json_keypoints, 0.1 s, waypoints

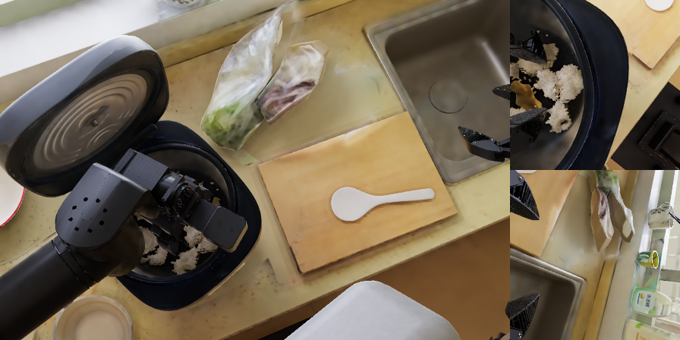R 384 -445 188, 77 30 -57, 39 -92 3, 92. L 382 73 131, -9 -10 -99, -61 79 -3, 59. Camera 161 51 1060, 28 -12 -95, -38 -93 0
{"right": {"points": [291.7, -481.9, 256.4, 361.6, -393.6, 186.5, 405.5, -497.0, 190.2]}, "left": {"points": [392.8, 85.8, 249.4, 357.9, 104.6, 129.5, 405.8, 42.0, 131.6]}}

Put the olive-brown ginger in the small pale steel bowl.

{"left": {"points": [395.5, 91.3, 244.4, 365.9, 114.2, 123.8, 408.4, 48.1, 126.5]}}
